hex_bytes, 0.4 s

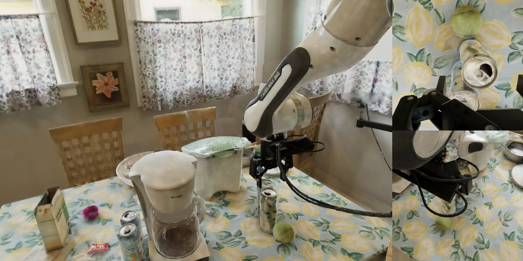R 222 492 726, 2 100 -3, -94 1 -33, 88. Camera 679, -2 36 93, 100 6 0

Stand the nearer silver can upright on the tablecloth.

8537EE89180B80386A000
